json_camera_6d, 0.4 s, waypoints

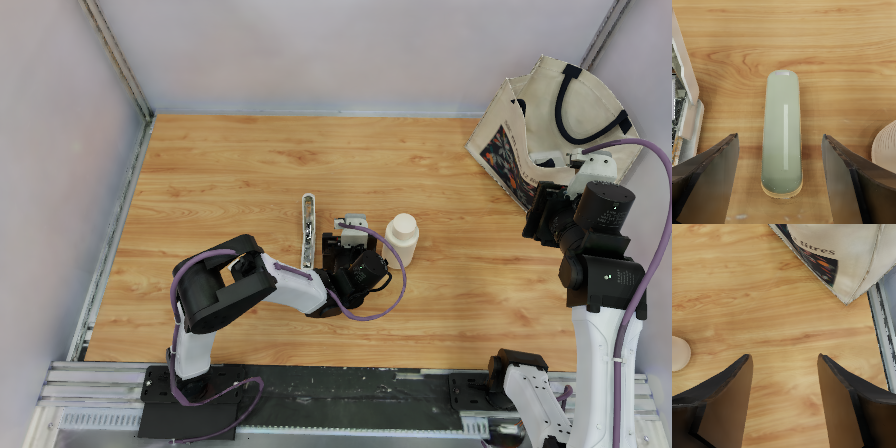R 366 -15 788, 15 -48 87, 99 15 -9, 50. L 27 46 1030, 2 -65 76, 100 2 0, 60. Camera 970, -1 -50 -86
{"right": {"position": [0.366, -0.015, 0.788], "rotation": [0.088, -0.867, -0.490, 0.985, 0.148, -0.086], "gripper": 0.050}, "left": {"position": [0.027, 0.046, 1.030], "rotation": [0.010, -0.758, -0.652, 1.000, 0.018, -0.005], "gripper": 0.060}}

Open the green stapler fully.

{"right": {"position": [0.366, -0.015, 0.788], "rotation": [0.087, -0.867, -0.490, 0.985, 0.148, -0.086], "gripper": 0.050}, "left": {"position": [0.026, 0.046, 1.030], "rotation": [0.012, -0.759, -0.651, 1.000, 0.019, -0.003], "gripper": 0.020}}
